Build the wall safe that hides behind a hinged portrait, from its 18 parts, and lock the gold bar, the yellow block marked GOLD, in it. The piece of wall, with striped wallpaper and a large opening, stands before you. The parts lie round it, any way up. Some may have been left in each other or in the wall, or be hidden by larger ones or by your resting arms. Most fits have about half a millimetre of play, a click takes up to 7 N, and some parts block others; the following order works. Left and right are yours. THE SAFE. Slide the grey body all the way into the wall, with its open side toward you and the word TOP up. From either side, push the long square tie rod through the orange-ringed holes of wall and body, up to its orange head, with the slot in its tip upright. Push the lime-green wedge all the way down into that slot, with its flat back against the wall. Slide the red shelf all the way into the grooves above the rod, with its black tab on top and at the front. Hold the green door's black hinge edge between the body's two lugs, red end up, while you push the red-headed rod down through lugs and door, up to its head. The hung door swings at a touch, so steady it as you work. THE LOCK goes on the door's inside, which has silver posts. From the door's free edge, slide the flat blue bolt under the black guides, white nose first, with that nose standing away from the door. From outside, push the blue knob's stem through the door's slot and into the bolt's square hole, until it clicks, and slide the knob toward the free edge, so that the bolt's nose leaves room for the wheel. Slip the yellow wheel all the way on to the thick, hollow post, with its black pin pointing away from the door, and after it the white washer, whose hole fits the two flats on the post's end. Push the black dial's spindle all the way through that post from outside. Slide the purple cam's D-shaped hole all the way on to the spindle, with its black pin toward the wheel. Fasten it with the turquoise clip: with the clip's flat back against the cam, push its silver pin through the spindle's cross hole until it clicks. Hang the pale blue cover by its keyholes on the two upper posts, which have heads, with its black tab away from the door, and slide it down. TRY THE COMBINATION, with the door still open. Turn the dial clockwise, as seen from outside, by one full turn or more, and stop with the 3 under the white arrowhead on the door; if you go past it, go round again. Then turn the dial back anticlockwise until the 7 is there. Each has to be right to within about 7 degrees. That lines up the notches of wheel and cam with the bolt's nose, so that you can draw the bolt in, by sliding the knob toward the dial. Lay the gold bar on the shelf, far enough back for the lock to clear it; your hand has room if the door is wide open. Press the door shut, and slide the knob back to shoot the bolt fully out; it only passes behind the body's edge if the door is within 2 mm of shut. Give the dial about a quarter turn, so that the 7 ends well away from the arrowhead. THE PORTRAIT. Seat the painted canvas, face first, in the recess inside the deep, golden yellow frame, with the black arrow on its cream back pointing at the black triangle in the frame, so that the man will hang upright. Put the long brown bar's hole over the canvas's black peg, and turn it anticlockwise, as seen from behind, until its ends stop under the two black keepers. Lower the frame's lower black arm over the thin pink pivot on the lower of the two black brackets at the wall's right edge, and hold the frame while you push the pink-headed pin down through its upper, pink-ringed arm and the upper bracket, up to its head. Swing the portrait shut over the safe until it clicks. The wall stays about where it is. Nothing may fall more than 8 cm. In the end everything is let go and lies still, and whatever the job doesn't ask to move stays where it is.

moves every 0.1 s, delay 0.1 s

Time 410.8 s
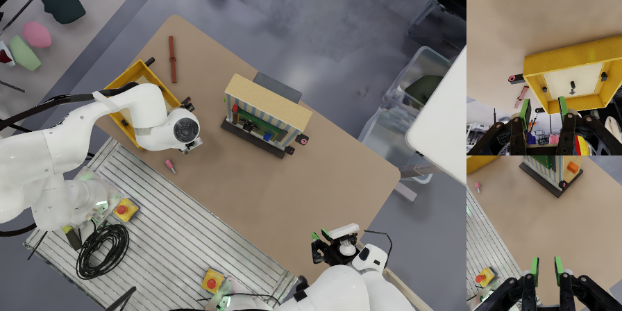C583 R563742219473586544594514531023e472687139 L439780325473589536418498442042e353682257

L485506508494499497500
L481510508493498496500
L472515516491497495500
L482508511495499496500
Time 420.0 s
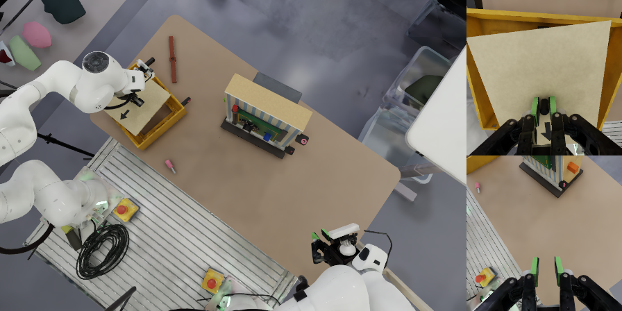C583 R563742219473586544594514531023e472687139 L402790338500600501581500441014e334681249

L502501501500483500490
L502501501500483499490
L501501501500482499490
L501501501500482499490
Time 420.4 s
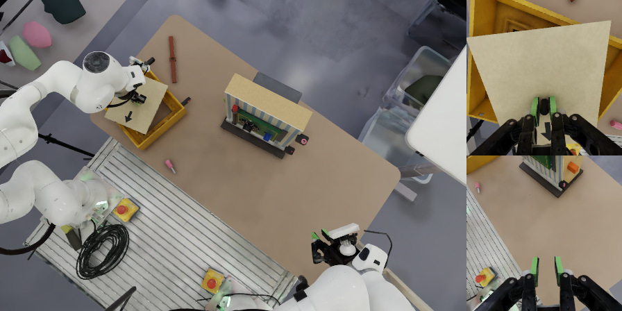C583 R563742219473586544594514531023e472687139 L402790339500600501594500465014e335681249

L502502501500482500490
L502502501500482500490
L502502502500482500490
L501501502500482499490
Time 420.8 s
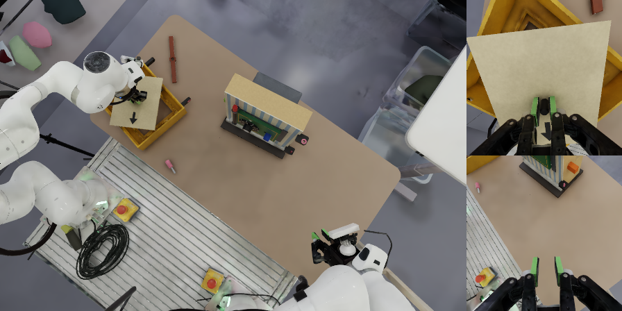C583 R563742219473586544594514531023e472687139 L402790339499600501600501492014e336680249

L501501502500482499490
L502502501500482499490
L502502501500482499490
L502503501500482500490
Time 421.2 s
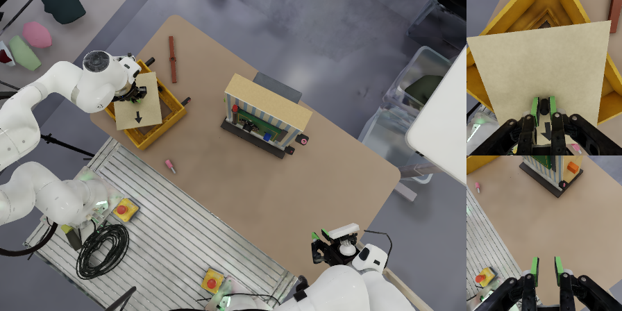C583 R563742219473586544594514531023e472687139 L402790339500600501598500520014e337680248

L501503501500482500490
L502502501500482500490
L502501502500482499490
L501502502500482499490
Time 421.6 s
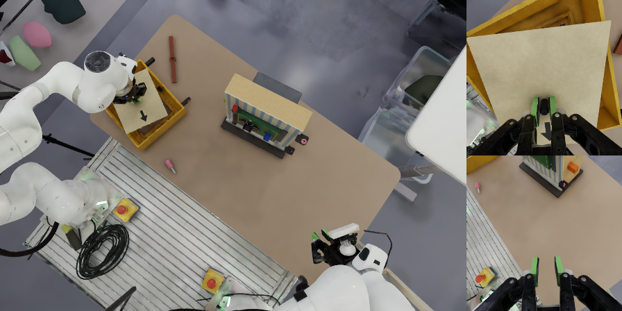C583 R563742219473586544594514531023e472687139 L402791340499600501589500546014e338680248

L501503501500483499490
L502504500500483499490
L502511500500490499490
L502518501
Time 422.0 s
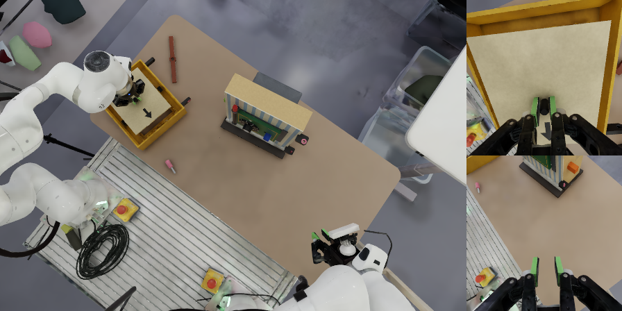C583 R563742219473586544594514531023e472687139 L402792340500600501575500566014e339680249

L502520501
L501510501
L501506501
L501507501
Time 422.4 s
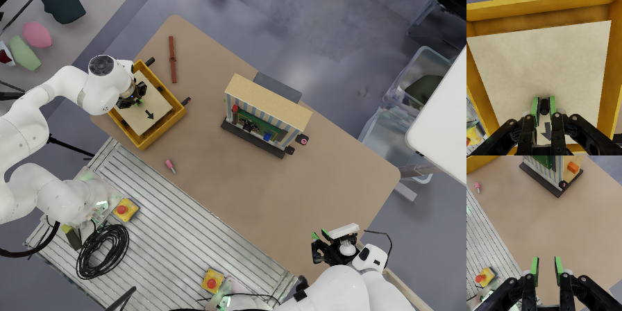C583 R563742219473586544594514531023e472687139 L402798340500600501574500567014e341680251

L501510500
L501510501
L501508501
L501508501
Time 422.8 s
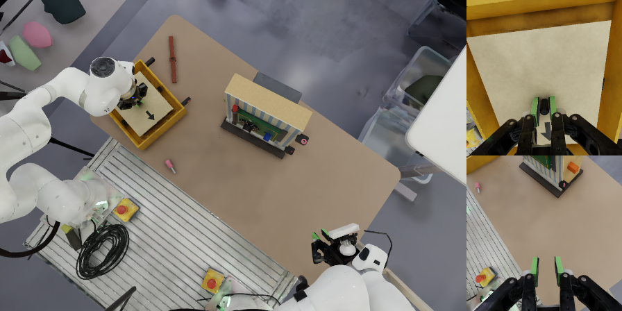C583 R563742219473586544594514531023e472687139 L402801340500600501574500567014e341680252

L501508501
L501504501
hold
hold
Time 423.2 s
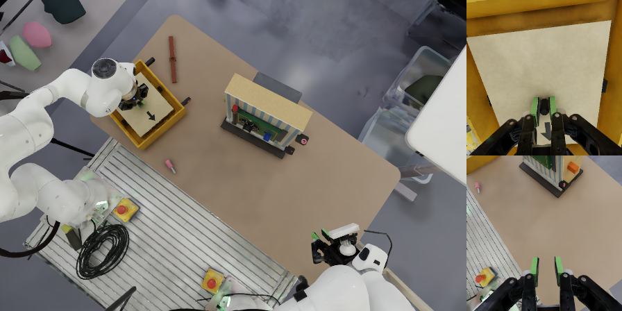C583 R563742219473586544594514531023e472687139 L402803340500600501574500567014e342680253

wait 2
L500505500
L500509500
L500512500
L501512501
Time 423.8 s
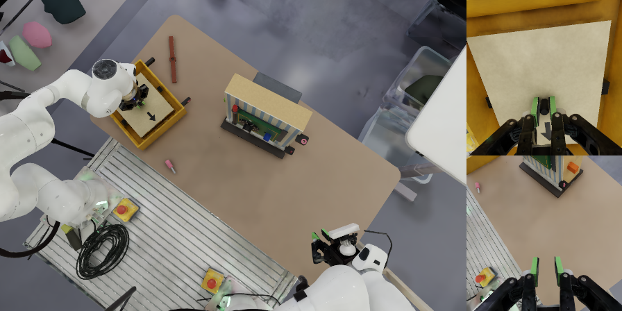C583 R563742219473586544594514531023e472687139 L402805340500600501574499567014e343681254

L501510501
L500509501
L500507500
L500505500
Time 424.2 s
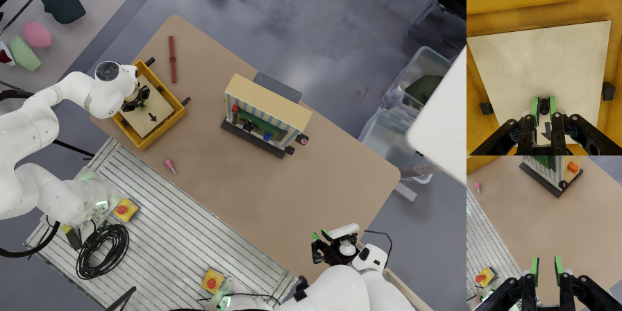C583 R563742219473586544594514531023e472687139 L402809340500600501574499567014e344681257

L501504500
L501504500
L501505500
L500505500
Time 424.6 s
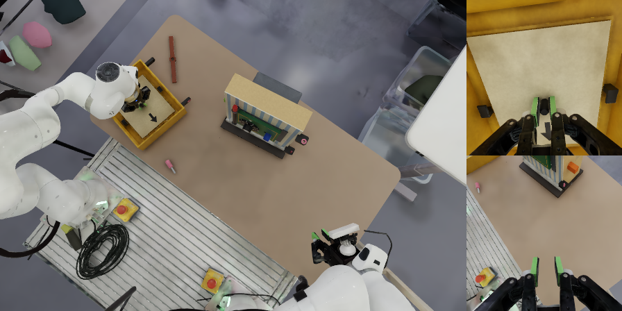C583 R563742219473586544594514531023e472687139 L402811340500600501574499567014e345681257

L501505500
L500503500
L500502500
hold
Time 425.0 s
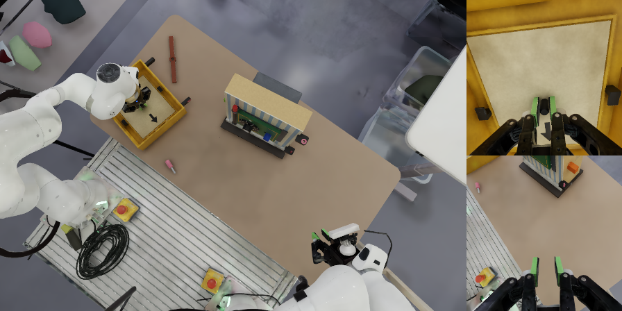C583 R563742219473586544594514531023e472687139 L402812340500600501574499567014e345681258

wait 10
L500501500500500500514
L500501500500500500512
L500501500500500500512
L500501499499500501505
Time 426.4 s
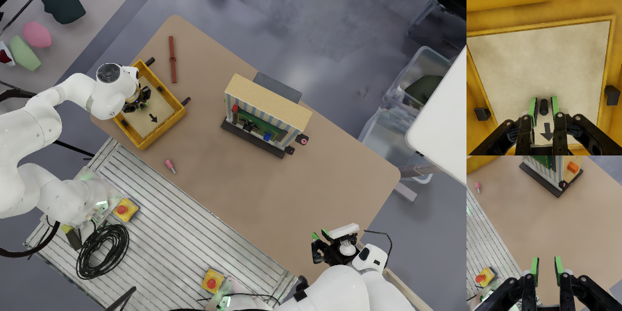C583 R563742219473586544594514531023e472687139 L402812340501600501574499567024e346681258

hold
hold
hold
hold
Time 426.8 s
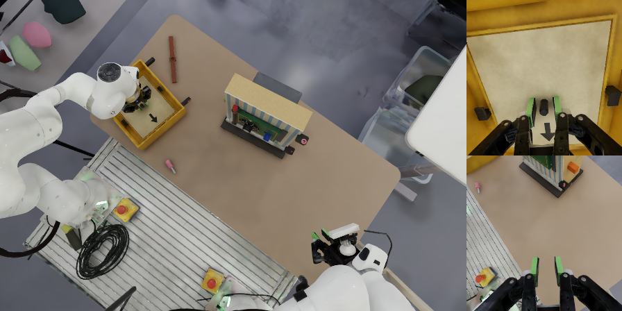C583 R563742219473586544594514531023e472687139 L402812340500600500574500567026e346681258

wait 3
L500495500
L500490500
L500476501
L500465501
L499459501
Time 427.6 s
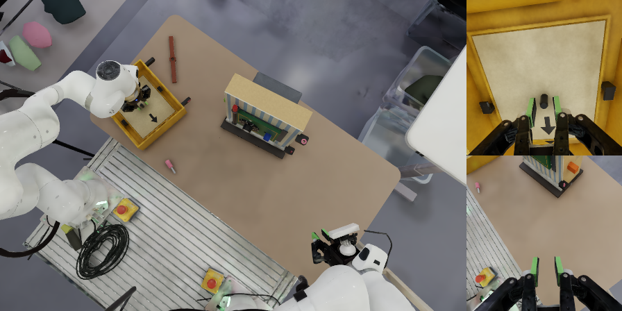C583 R563742219473586544594514531023e472687139 L403807340499600500574500567026e344681256

L499461501
L500472502497498502500
L500481503494496505500
L505484514490496508500
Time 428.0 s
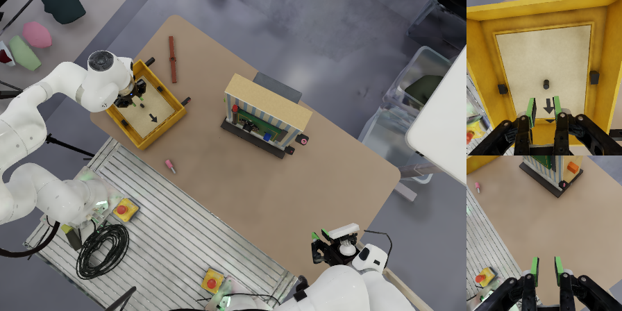C583 R563742219473586544594514531023e472687139 L402794340497600497573504569026e341681252

L508481523488496509500
L511483531489502507532
L513487533491508504532
L511491528494508502530
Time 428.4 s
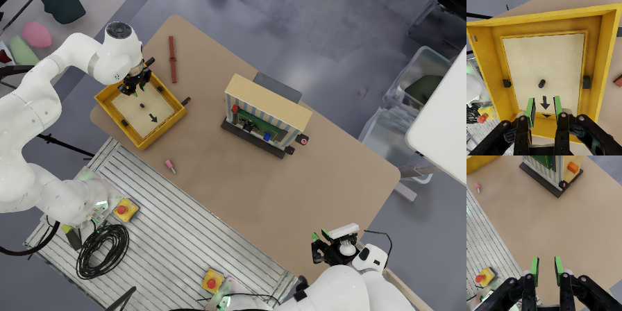C583 R563742219473586544594514531023e472687139 L406789349486597481571523566033e351683266

L512491528496508500521
L513492530497509498513
L514492531497508498505
L516494531498508498500
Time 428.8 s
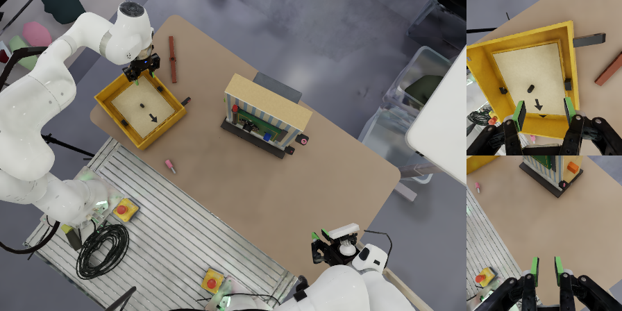C583 R563742219473586544594514531023e472687139 L411787360483596478579527555058e359688279

L518494531499509497500
L517495530499509496500
L517497530501510495500
L518500531502510494500
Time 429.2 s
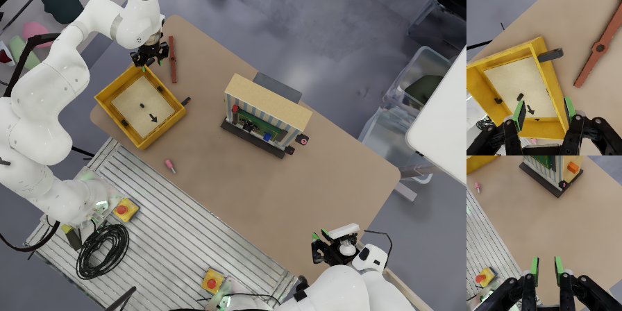C583 R563742219473586544594514531023e472687139 L418787373484596479587524543058e366695288

L517500527502509495500
L517506527503511494500
L517510528505513493500
L512508521504509494500
